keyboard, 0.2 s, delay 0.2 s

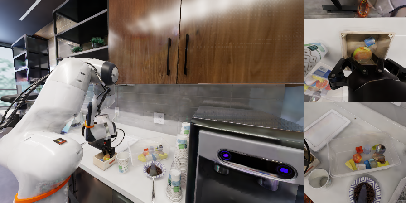R -331 525 777, 6 99 9, -87 0 50, 69. Camera 558, 0 10 99, 100 -2 0

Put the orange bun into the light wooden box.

> x40
